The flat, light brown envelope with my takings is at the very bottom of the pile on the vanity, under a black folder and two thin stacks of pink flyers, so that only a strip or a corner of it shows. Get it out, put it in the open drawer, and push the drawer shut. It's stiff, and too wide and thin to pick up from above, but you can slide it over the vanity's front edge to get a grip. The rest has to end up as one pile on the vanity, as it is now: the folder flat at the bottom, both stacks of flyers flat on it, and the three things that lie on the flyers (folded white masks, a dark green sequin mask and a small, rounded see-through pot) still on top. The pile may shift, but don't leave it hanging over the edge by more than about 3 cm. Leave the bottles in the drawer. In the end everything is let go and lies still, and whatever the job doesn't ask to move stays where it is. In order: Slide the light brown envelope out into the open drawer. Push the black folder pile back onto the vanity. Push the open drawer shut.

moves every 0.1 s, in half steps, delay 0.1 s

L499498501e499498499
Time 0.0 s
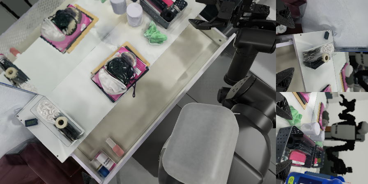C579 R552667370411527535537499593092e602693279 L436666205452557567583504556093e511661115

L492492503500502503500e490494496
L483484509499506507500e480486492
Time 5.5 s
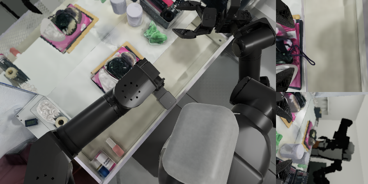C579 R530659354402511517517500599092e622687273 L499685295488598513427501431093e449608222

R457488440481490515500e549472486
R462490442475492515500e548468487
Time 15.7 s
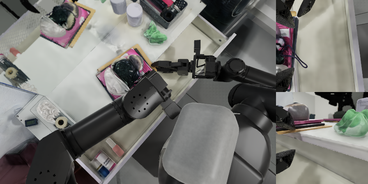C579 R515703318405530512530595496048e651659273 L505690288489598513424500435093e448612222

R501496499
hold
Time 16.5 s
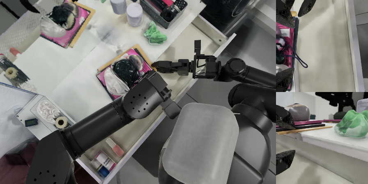C579 R515702317405529512529596497050e651659273 L505689288489598514424500435093e448612222

hold
hold
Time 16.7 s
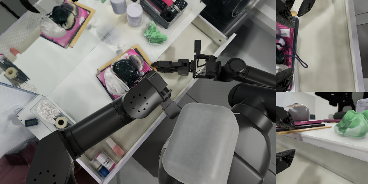C579 R515702317405529512529596497048e651659273 L505689288489598514424500435093e448612222

hold
R500496497500500503478 L497510500500504500500
R500494494500500503478 L493518502500506500500
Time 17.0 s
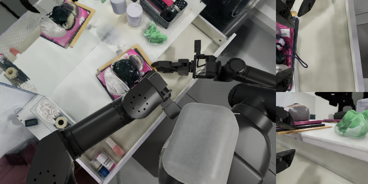C579 R515702317405529512529596497045e651659273 L505689288489598514423500436093e448612222

R500496494500500503483 L490524502499506501500
R501500493499500501493 L490522502
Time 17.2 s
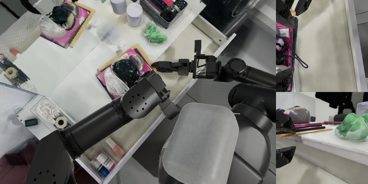C579 R515700317404527512527596497030e651659273 L504691289489598514422500438093e448613222

R503502491499500501500 L494520500500504500500
R503502491 L496518499
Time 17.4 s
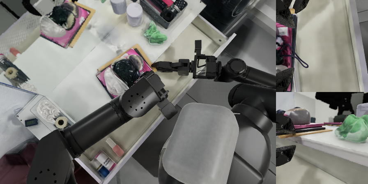C579 R515700317404526512526597497027e651659272 L503693289489598514421500439093e448613222

R501502493499500501500 L493518499497504500500
R501500493 L494516500
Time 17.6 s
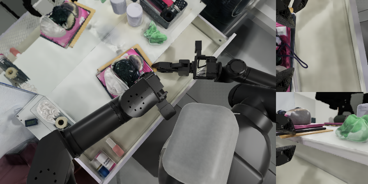C579 R515700316404526512526597497026e651659271 L503694289489598514420500440093e447614222

R500500494500500503500 L496514502e497518500
R501498496500500503482 L497512500500502500500e497520497
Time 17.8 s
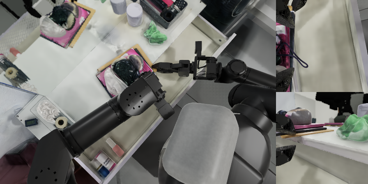C579 R515700316404525512525597497026e651659271 L502696289489598514420499441093e447615222

R501500496499500501482 L499510501
R500500497499500501486 L497508503
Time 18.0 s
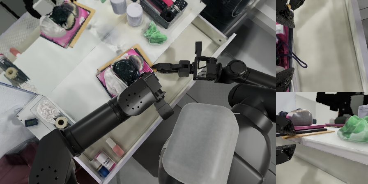C579 R515699315404524512523597497018e651659271 L502697289489598514419499441093e447617222

R501506496500500500495 L497508503500502500500
R501508496 L497510500
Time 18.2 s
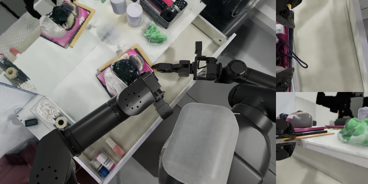C579 R515698315403522512522597498010e651659271 L501697290489598514419499441093e447617222

R501506496 L497510500
R503506494 L497510500
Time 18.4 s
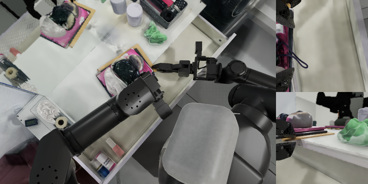C579 R515698315403522512522598498010e651659270 L501698290489598514419499442093e447617222

R501504493499500501500 L494510500500502500500
R501504493 L494510500
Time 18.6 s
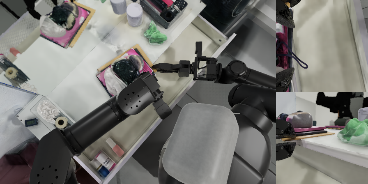C579 R515698315403522512522598498010e651659270 L501699290489598514418499442093e447617222

R501502493 L494510500e497518497
R500502494 L497512500499502499500e499520499
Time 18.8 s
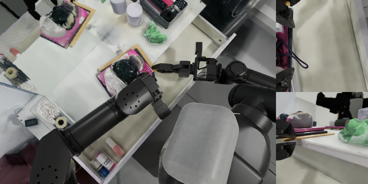C579 R515698315403521513521598498010e651659270 L500700290489598514418499443093e447618221

R500500494 L500508500
R500500494499500501490
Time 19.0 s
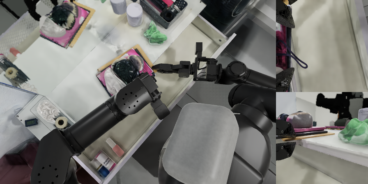C579 R515698315403521512521598498010e651659269 L500701290489598514418499443093e446620221

R500502494499500501490
R500502497499500501491
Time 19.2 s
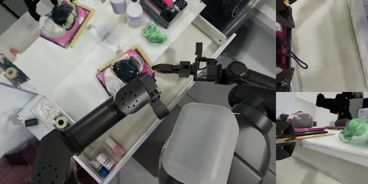C579 R515698314403521513521598498009e651659269 L500701290490599514417499444093e446620221

R500502497499500499491
R500502497499500499491
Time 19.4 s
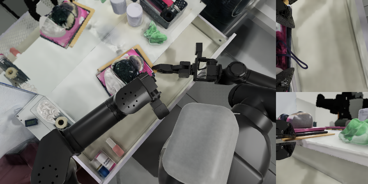C579 R515698314403521513521598497009e651659269 L500701290490599514417499444093e446620221

hold
hold
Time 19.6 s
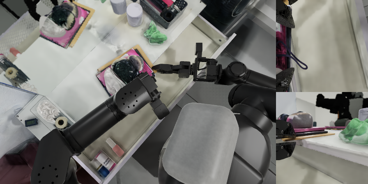C579 R515698314403521513521598497009e651659269 L500701290490599514417499444093e446620221

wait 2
R508502491 L494500506500496500500
R517502483 L489500512500490500500
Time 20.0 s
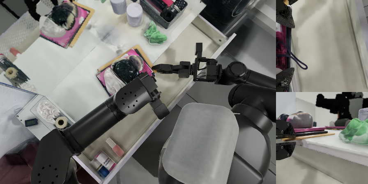C579 R515698314403521513521598497009e651659268 L500701290490599514418499443093e446620221

R523502478 L483500515500488503500
R525500480 L483502512500488503500
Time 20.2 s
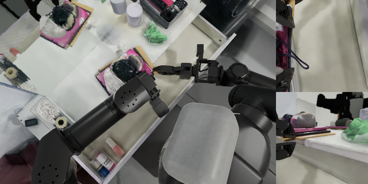C579 R517698312403521512521598497009e652658267 L498701291489599514420500440093e446620221

R524500481 L485502513500488500500
R524502481 L483502512500488500500
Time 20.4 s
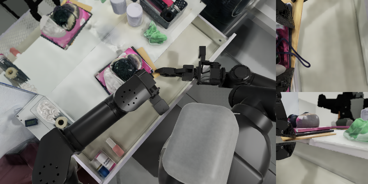C579 R519698310403521512521598497009e653655264 L497701293489598513422500437093e447620222

R524502481 L483500512499490501500
R524500481501500501491 L485500513499490501500
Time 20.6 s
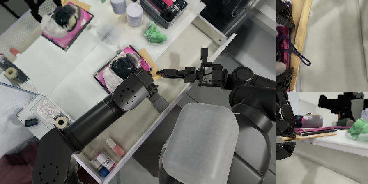C579 R521698308403521512521598497009e654653262 L496701294488598513425500434093e447621222

R524500481 L485500513500488500500e503512503
R524500481 L483502512500488500500e501512501
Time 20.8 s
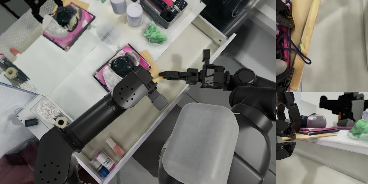C579 R523697306403520512520598498008e655651259 L494701295487598512427499431093e447621222

R525502482499500501492 L483502512500490500500
R526502481 L482500513499490501500
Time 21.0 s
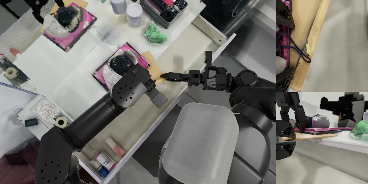C579 R525697303403519512519598497008e656649257 L493701297487598512430500429093e447622222

R525504482501500501492 L485500513499488501500
R525504482 L485500513500488500500
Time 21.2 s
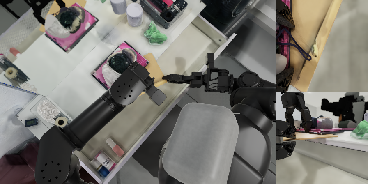C579 R528697301402518512518598497007e656647255 L491701298487598511433499426093e448622223

R525502482501500501493 L486502512
R525500482500500503493 L488500510
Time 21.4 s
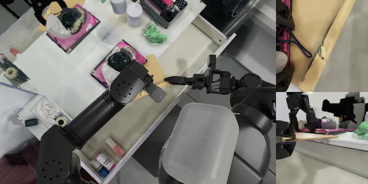C579 R530696299402517512517599498007e657645253 L490701299486598511435500424093e448622223

R525500482 L488500510
R526502484500502503494 L488500510
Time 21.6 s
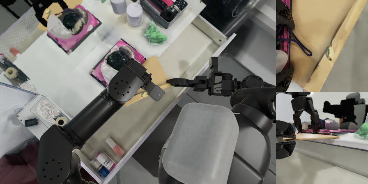C579 R532696297402516511516599498006e657643251 L489701300486598511436500423093e448622223

R526500484 L486500512
R525502485500502503494 L486500512
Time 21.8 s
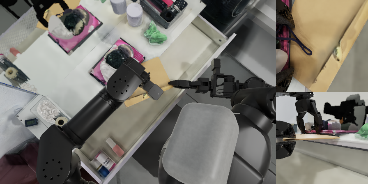C579 R534696295402514512514599498006e657641248 L488701301487599511436500423093e448622224

R522502485 L489500512
R515502493501500501495 L492498509
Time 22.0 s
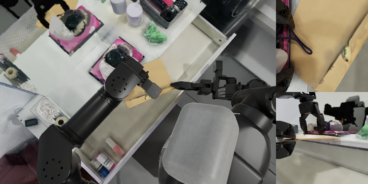C579 R536695293402513512513599498005e657639246 L486701302487599511436500423093e448622224

R515502493501500501495 L494498506
R517500491502500504495 L493498504
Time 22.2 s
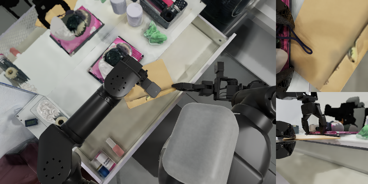C579 R537695292401512512512599498005e657637245 L486701303487599511436500423093e448622224

R517502491 L494498506
R515502493 L496498504
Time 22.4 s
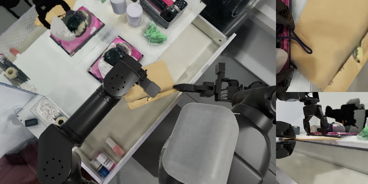C579 R539695291401510512510599498005e657636244 L485701303487599511436500423093e449622224

R514502491501502501496 L496498504
R513502493 L496498504
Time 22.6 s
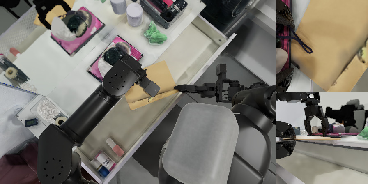C579 R540695290401510512510600499005e657635243 L485701304486599511436500423093e449622224

R511502494500500503496 L496498504
R511500497 L497500503
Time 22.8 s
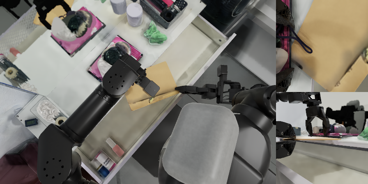C579 R541695289401509512509600499004e657635242 L485701304487599511436500423093e449622224

R510500495 L497500503
R510500495
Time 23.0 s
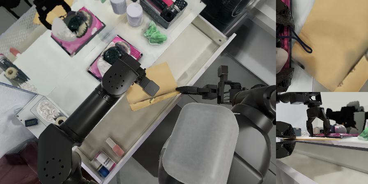C579 R542695288401508512508600498004e657634242 L484701304487598511436500423093e449622224

R508500497501500501496 L496500502
R508500497e505490510
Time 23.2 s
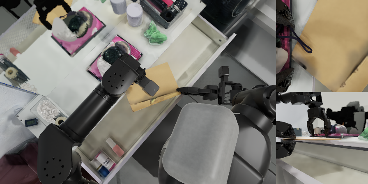C579 R542694287401508512508600498004e657633242 L484701305487598511436500423093e449622224

R508502497e505490510 L497500503
R508502497 Le501510501
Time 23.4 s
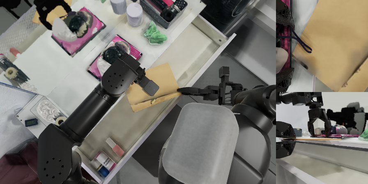C579 R543694287401507512507600499004e658633242 L484701305487599511436500423093e449622225

R508500497501500501496 L497500503e501510501
R508500497
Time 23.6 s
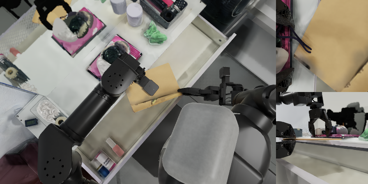C579 R544694286401507512507600499004e658632242 L484701305486598511436500423093e449623225

R508500497 L497500500
R508500497500502503496
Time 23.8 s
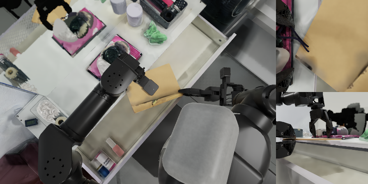C579 R544694286401507512507600499004e658631242 L484701305486598511436500423093e449623225

R507500498 L497500500
R504500501e503496508
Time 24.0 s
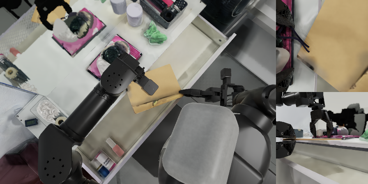C579 R545694285401506512506600499004e658631241 L483701305486598511436500423093e449623225

Re505496510
hold
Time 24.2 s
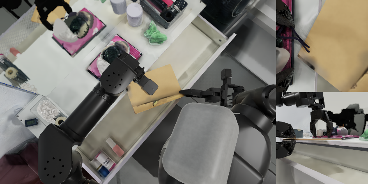C579 R545694285401506512506600498004e658630242 L483701306486598511436500423093e449623225

hold
hold
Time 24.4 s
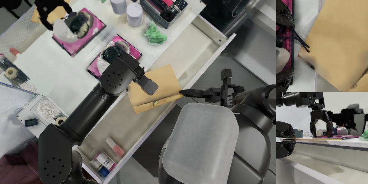C579 R545694285401506512505600499004e658630242 L483701305486598511436500423093e449623225

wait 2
R499500501501492501496
R497500500500486500496
R496498499501474499496
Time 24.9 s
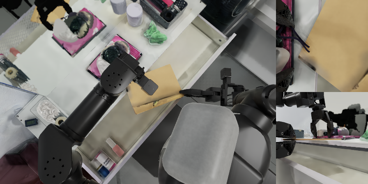C579 R545694285401505509505600499004e659631245 L483701305486598511436500423093e449623225

R496498496501464499496
R496500499503460500496
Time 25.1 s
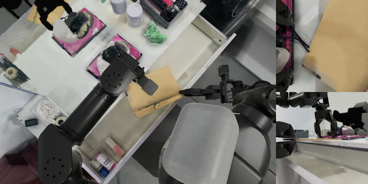C579 R545694284400506499506600499004e660631253 L483701305486598511436500423093e449623225

R496500499501460501496
R493500502500464497496
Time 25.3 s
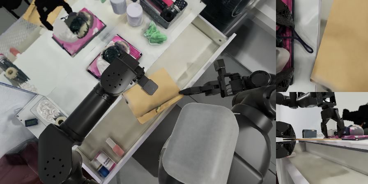C579 R545694284401505485506600500004e661633264 L483701305486598511436500423093e449623225

R490500505498468493496
R482500510492480482496
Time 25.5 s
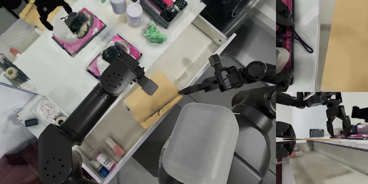C579 R544694283404507473507600500004e660633274 L483701305486598511436500423093e449623225

R475504515488488472496
R476502511486492471496
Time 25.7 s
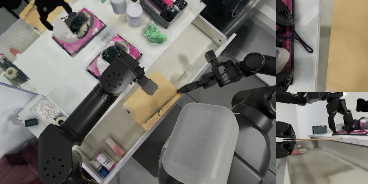C579 R542695285407514467516599496004e659632282 L483701305486598511436500423093e449623225

R475504509487492473496
R483502506491494483496
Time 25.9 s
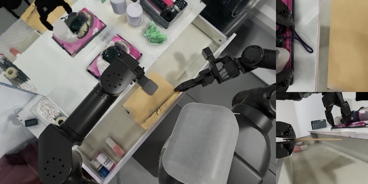C579 R539696287409522464527596492004e657630288 L483701305486598511436500423093e449623225

R486506506500494489496
R485514507504492490496
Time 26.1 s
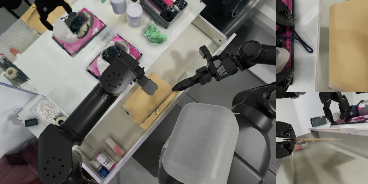C579 R538696287411526462532594491004e656629292 L483701305486598511436500423093e449623225

R478514509505490491496
R485508507504494496496
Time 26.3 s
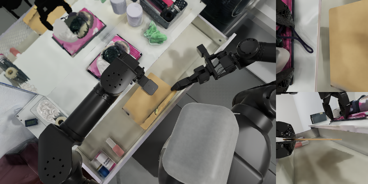C579 R536698288414530460536593493004e654629296 L483701305486598511436500423093e449623225

R485508507506494497496
R483514509507492496496
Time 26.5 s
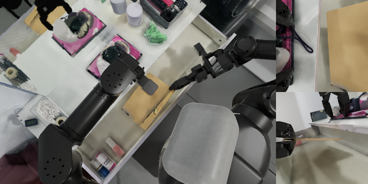C579 R535699289415533458538592495004e653629299 L483701305486598511436500423093e449623225

R479516510507492496496
R485512507506494497496
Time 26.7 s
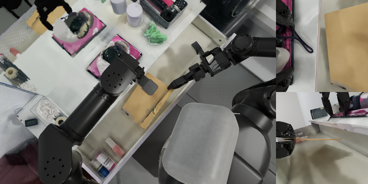C579 R533701290417535457540592499004e651629303 L483701305486598511436500423093e449623225

R485514505504492496496
R482516508506492494496
